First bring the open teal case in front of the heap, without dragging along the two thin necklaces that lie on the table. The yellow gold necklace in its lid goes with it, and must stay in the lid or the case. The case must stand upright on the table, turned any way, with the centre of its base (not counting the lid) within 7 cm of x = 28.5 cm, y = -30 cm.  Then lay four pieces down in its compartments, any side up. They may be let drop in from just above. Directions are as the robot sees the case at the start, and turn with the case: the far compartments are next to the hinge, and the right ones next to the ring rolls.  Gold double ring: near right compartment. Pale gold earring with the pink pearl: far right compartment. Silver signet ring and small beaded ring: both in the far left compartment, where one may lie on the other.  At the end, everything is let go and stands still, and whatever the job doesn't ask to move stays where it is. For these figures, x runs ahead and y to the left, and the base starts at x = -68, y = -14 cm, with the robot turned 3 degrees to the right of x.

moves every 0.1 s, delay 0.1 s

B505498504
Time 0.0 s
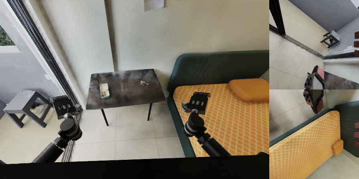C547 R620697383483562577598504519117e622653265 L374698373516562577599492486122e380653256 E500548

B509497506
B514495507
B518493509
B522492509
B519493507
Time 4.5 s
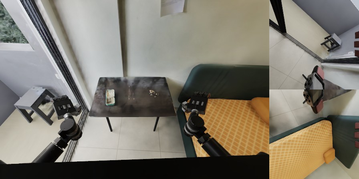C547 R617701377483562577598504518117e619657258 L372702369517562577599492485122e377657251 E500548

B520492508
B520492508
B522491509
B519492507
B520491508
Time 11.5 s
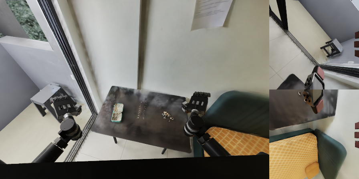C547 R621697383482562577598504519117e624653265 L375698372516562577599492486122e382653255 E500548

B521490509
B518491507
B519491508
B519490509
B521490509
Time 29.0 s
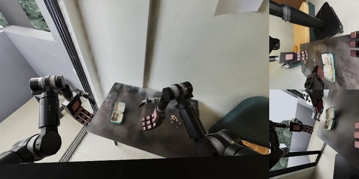C547 R510674362459545580469575442117e581634287 L425676367554553566501421562117e408628290 E500548

R486502497498504506500 L507501499498498495500 B505499500
R486502497498503506500 L507502499498498495500e495501501 B505499500
R486502497499503506500e502503498 L506502499498498495500 B505499500
R491502498499502503500e505502501 L503502499498498497500 B505499500
R492502498499502503500 L504502499498498497500 B505499500
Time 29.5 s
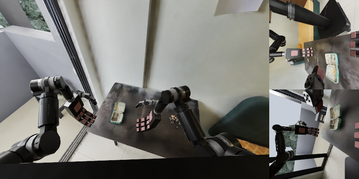C547 R503674360460543581457570442117e579635285 L428677367555550567492424564117e406628290 E500548

R488501498499503506500 L506501499498498496500 B505499500
R486502497498503506500 L506501499498498496500 B505499500
R488502498498503505500 L506502499498498496500 B505499500
R489501498499502505500e504503499 L505502500498498496500 B505499500
R490501498499502504500e506503500 L505501499498498496500 B505499500
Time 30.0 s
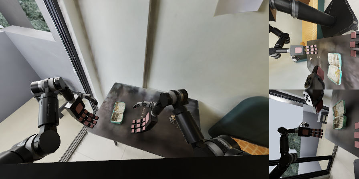C547 R497675359460541582448564443117e578636282 L431677367556548567484427566117e406627291 E500548

R492502499499502503500 L504501499499499497500 B505499500
R492502498499502504500 L504501499499499497500 B505499500
R492502498499502504500 L504501499499498497500 B505499500
R493501498499502503500 L503502500 B505499500
R494501498e505502502 L503502500499499498500 B505499500
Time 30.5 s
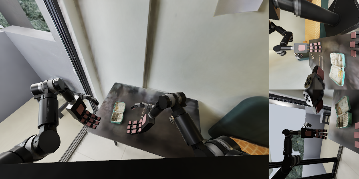C547 R493675358460540583442559444117e579637281 L433678367557546568478429567117e406628290 E500548

R494501499499501502500e507502503 L503501499 B505499500
R496501500500501502500 L502501499499499498500 B505499500
R496501499500501502500 L502501500 B505499500
R496501499499501502500 L502501500499500499500 B505499500
R496501499 B505499500
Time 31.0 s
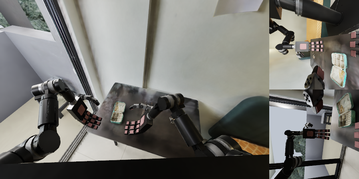C547 R490676358461539583439556444117e580637281 L434678366557545568475431568117e406627290 E500548

R497501499500501501500e505502503 L501500500499499499500 B505499500
R497500500500501502500e507502503 L502500499 B505499500
B505499500
R498501500 L501501500500500499500 B505499500
R498501499 B505499500
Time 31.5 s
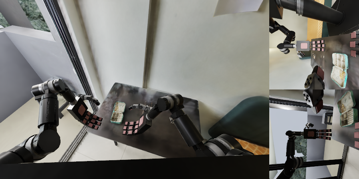C547 R489676358461539583437554445117e581638282 L435678366558545568473432568117e406627291 E500548

R498500499500501501500 L501501500499499499500 B505499500
R498500500 B505499500
R497501500499501501500e506501504 L501501499 B505499500
R497501500e507501505 L501501499500500499500 B505499500
R499501500500500501500 L501501500 B505499500
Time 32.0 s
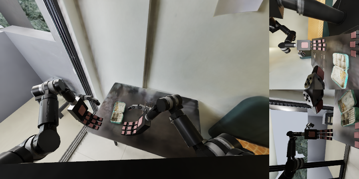C547 R487676357461539584435553445117e581638282 L435678366558545568472433568117e406627291 E500548

R498501499 L501501500500500499500 B505499500
R498501499 L501500500499499499500 B505499500
R497500500500501501500 L501500500 B505499500
B505499500
Re505501503 B505499500
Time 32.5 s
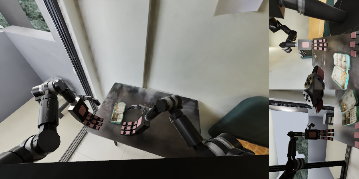C547 R486676357461538584434551446117e582638282 L436678366558545568470433569117e406627291 E500548

Re505501504 B505499500
B505499500
B505499500
B505499500
B505499500
B510497501
B514495503
B519493504
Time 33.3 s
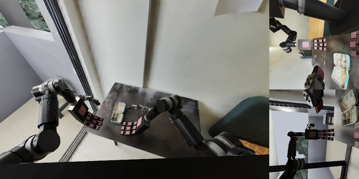C547 R486676357461538584433551446117e583638284 L436678366558545568470434569117e406627291 E500548

B522491505
B519493504
B520493505
B520493505
B522492506
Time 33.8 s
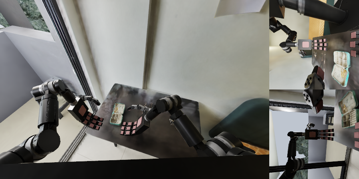C546 R485676358462538584433551446117e582638284 L435678367558545568470434569117e405627292 E500548

B520493505
B521492505
B521492506
B522492506
B519494505
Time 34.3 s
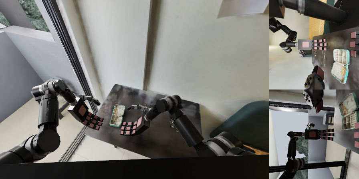C547 R484674356462538584433551446117e580636282 L434676366558545568470434569117e404625290 E500548

B520493505
B520493505
B522492506
B519493505
B520493505
